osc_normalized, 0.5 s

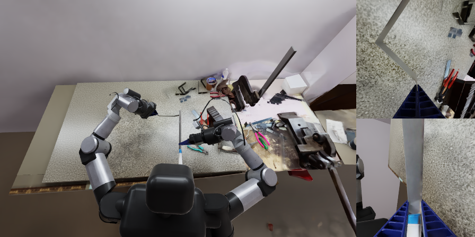R 337 -56 165, -2 87 -49, 25 -47 -85, 22. L 552 116 135, 32 -42 -85, 56 -64 52, 2. Camera 18 -48 1046, 48 2 -87, 5 -100 1

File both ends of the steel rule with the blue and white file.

[0.181, 0.029, 0.028, 0.000, 0.000, 0.001, 1.00, 0.000, 0.000, 0.000, 0.000, 0.000, 0.000, 1.00]
